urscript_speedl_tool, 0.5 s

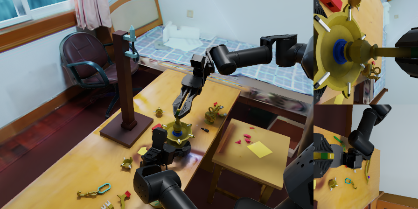R 83 574 682, -44 42 -80, -88 0 48, 12. L 92 727 696, 45 35 82, 88 -2 -47, 91. Camera 760, 0 61 79, 100 0 0

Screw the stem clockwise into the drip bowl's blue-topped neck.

speedl(in_tool([0.000, 0.004, 0.002, -0.63, 0.01, 0.29]), a=5) # right
rq_move(238) # right
speedl(in_tool([0.000, -0.001, -0.001, 0.00, 0.00, 0.00]), a=5) # left
rq_move(136) # left
